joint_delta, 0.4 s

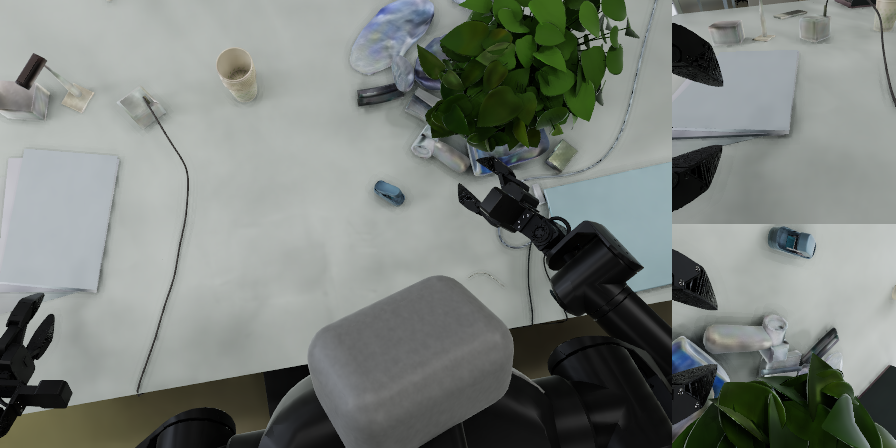R joints 30 -49 3 -127 -4 30 11, 394 -280 72, 71 26 -65, 62 -66 42, 56. L joints 36 50 41 -60 -60 -59 2, 277 617 68, 74 -19 -64, -62 16 -77, 60. Camera 156 48 1130, 17 -3 -98, -18 -98 0

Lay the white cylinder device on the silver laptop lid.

R446501548512520510501501 L500500500500500500500501
